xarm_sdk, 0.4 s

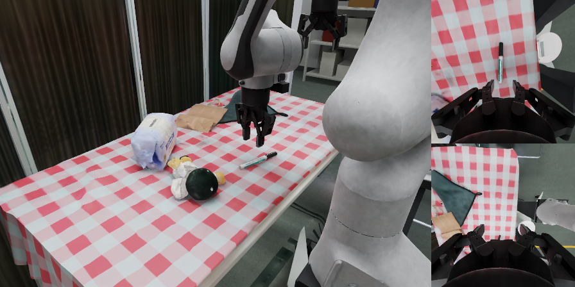R 322 -255 308, -3 -2 -100, -100 -1 3, 85. L 350 54 103, -1 0 -100, -97 23 1, 46. Camera -57 703 493, 57 -67 -47, -77 -64 0
right.set_servo_cartesian([321.8, -255.0, 307.9, 178.3, -1.0, -89.2])
right.set_gripper_position(849)
left.set_servo_cartesian([349.6, 54.4, 102.6, 179.4, -0.2, -103.4])
left.set_gripper_position(457)

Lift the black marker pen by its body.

left.set_servo_cartesian([352.4, 46.5, 73.3, 180.3, -0.1, -104.5])
